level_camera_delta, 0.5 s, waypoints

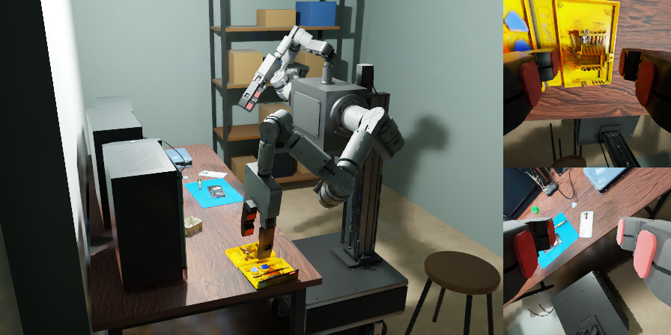R -31 512 2316, -54 82 -18, 22 35 91, 106. L 13 801 1416, -9 97 20, -40 -22 89, 106. Camera 852, 0 34 94, 100 0 0

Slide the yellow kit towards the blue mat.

L500505500499500500500
